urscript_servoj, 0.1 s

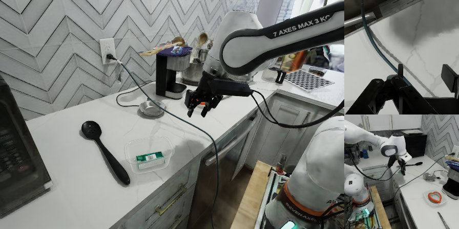R joints -8 -38 5 -156 12 131 21, 394 1 128, 19 9 -98, 52 83 18, 58. Camera 159 515 477, 47 -70 -54, -81 -59 6
servoj([-0.1351, -0.6560, 0.0791, -2.7244, 0.2150, 2.2797, 0.3681])
rq_move(86)

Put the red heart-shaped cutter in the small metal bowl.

servoj([-0.2908, -0.4307, 0.0341, -2.5242, 0.1222, 2.2159, 0.4616])
rq_move(142)
